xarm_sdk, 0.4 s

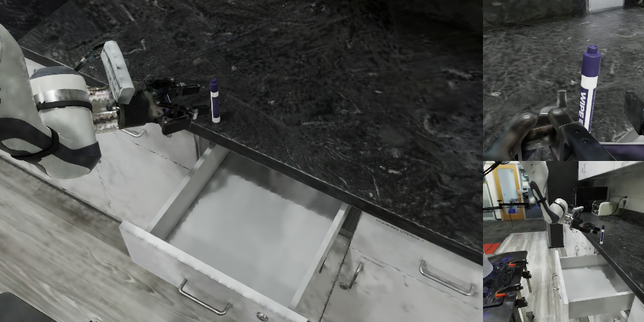R 663 125 79, 74 -64 -22, -65 -76 1, 55. Camera 96 -271 814, 52 28 -81, 47 -88 0
arm.set_servo_cartesian([663.0, 125.3, 79.4, 178.0, -77.4, -38.5])
arm.set_gripper_position(537)

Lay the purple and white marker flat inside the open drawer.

arm.set_servo_cartesian([687.1, 109.6, 69.9, 180.7, -76.0, -40.7])
arm.set_gripper_position(503)
